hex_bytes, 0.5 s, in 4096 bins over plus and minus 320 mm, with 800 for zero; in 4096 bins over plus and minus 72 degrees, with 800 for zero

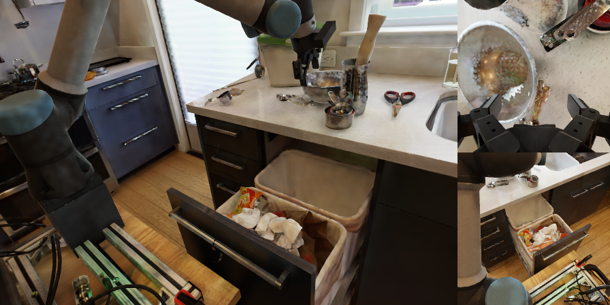R 234 264 878, 23 93 28, -59 37 -72, 84. Camera 382, -7 51 86, 99 13 0

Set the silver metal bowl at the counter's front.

8208008C1806825847878
